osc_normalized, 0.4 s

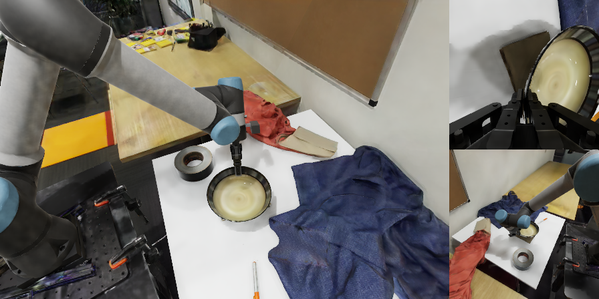R 570 -43 80, -25 -43 -87, -45 -74 50, 5. Camera 308 -492 711, 31 63 -71, 84 -53 -10

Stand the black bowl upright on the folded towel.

[-0.009, -0.009, 0.003, 0.000, 0.000, 0.000, 1.00]
